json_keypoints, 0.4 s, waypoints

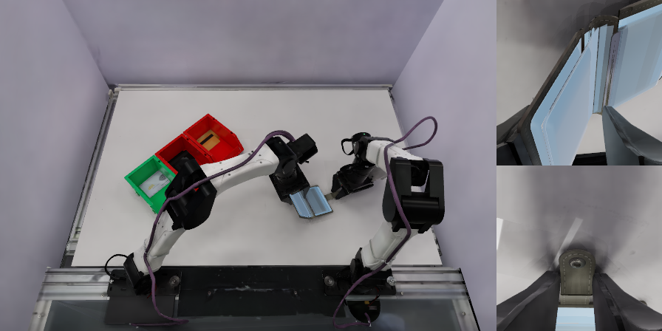R 280 -286 15, -1 2 -100, -93 -36 0, 20. L 241 -137 68, 9 -25 -96, 36 -90 26, 40. Camera -166 12 948, 51 0 -86, 0 -100 0
{"right": {"points": [281.1, -288.8, 134.5, 298.7, -278.7, 14.6, 261.7, -293.1, 14.5]}, "left": {"points": [230.2, -107.6, 183.6, 251.8, -164.1, 75.7, 230.3, -110.3, 59.9]}}

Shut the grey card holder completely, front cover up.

{"right": {"points": [281.5, -288.8, 135.0, 293.1, -280.7, 15.1, 266.8, -290.9, 15.1]}, "left": {"points": [234.7, -114.2, 183.9, 258.4, -175.0, 78.8, 237.3, -121.7, 60.4]}}
